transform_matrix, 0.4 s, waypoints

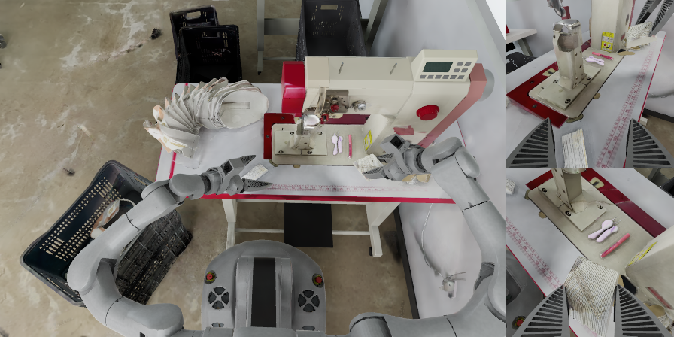R 571 -365 118, 40 26 -88, 72 -68 12, 68. L 561 20 91, 49 -69 -54, -85 -51 -13, 106. Camera 1 11 1124, 48 3 -88, 3 -100 -2
right matrix: 0.563 0.725 0.397 0.571 0.687 -0.677 0.263 -0.365 0.459 0.125 -0.880 0.118; gripper: 0.068
left matrix: 0.187 -0.853 0.487 0.561 -0.521 -0.507 -0.687 0.020 0.833 -0.125 -0.539 0.091; gripper: 0.106

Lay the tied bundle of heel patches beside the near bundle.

right matrix: 0.142 0.935 0.324 0.566 0.854 -0.282 0.437 -0.256 0.500 0.214 -0.839 0.111; gripper: 0.063
left matrix: -0.232 -0.920 0.314 0.553 -0.564 -0.136 -0.815 -0.026 0.792 -0.366 -0.488 0.114; gripper: 0.108
